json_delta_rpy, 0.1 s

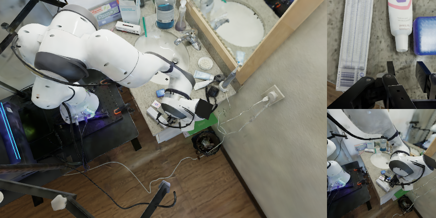R 403 -297 32, -16 33 -93, 91 42 0, 32. Camera 240 -510 957, 14 26 -95, 88 -47 0

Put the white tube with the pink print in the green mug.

{"arm": {"position": {"x": -1.5, "y": 2.8, "z": -1.1}, "grip": 0.36}}
